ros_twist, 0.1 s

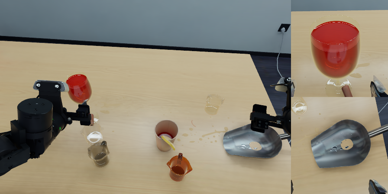R 273 -353 195, 49 -8 -87, -18 -98 -1, 87. L 328 197 168, 93 1 -36, 1 -100 -1, 87. Camera -30 -55 605, 68 6 -74, 9 -100 0

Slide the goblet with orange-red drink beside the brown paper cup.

right_twist: {linear: {x: 0.000, y: 0.000, z: 0.000}, angular: {x: 0.00, y: 0.00, z: 0.00}}
right_gripper: {position: 0.088}
left_twist: {linear: {x: 0.059, y: 0.000, z: -0.019}, angular: {x: 0.00, y: 0.00, z: 0.00}}
left_gripper: {position: 0.087}
